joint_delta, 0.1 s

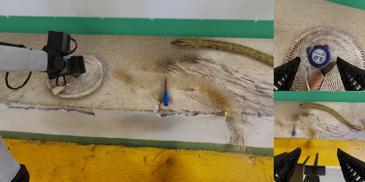R joints -13 76 100 -84 -7 -12, 276 -358 320, 49 2 -87, 1 -100 -1, 94. L joints -6 110 63 -7 -16 -19, 463 318 43, 59 20 -78, 31 -95 -1, 92. Camera -46 -13 622, 58 7 -81, 7 -100 -3

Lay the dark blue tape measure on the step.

L505542533492504504501
